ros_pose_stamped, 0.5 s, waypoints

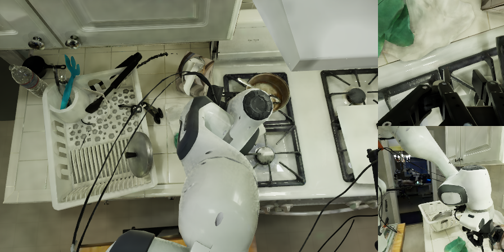R 528 -253 112, 24 3 -97, 93 -30 22, 35. Camera 254 -98 975, 28 -2 -96, -8 -100 0
pose: {position: {x: 0.5285, y: -0.2531, z: 0.1120}, orientation: {x: 0.798, y: 0.589, z: 0.107, w: 0.061}}
gripper: {position: 0.0349}

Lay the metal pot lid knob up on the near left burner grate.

pose: {position: {x: 0.4423, y: -0.0878, z: 0.1608}, orientation: {x: 0.727, y: 0.670, z: -0.039, w: 0.147}}
gripper: {position: 0.0396}
